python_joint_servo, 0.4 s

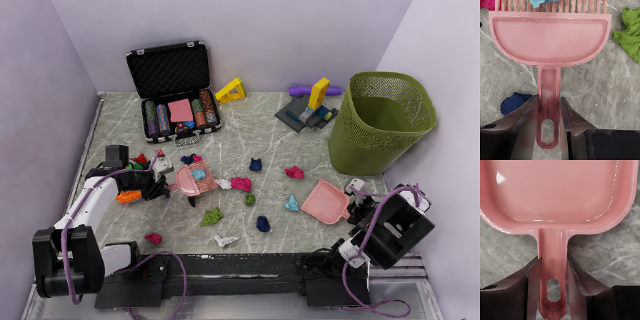R joints -52 78 36 -57 -35 -105, 154 -388 39, 39 45 -80, 76 -65 0, 27. L joints 4 67 37 -36 46 58, 236 218 100, 33 -70 -63, -90 -43 1, 21. Camera -180 9 947, 52 -3 -85, -2 -100 3
right.servo_j([-0.913, 1.354, 0.626, -0.997, -0.615, -1.828])
right.gripper.move(0.027)
left.servo_j([0.073, 1.176, 0.648, -0.634, 0.807, 1.019])
left.gripper.move(0.021)

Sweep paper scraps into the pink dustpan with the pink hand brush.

right.servo_j([-0.972, 1.309, 0.777, -1.264, -0.656, -1.904])
right.gripper.move(0.000)
left.gripper.move(0.000)
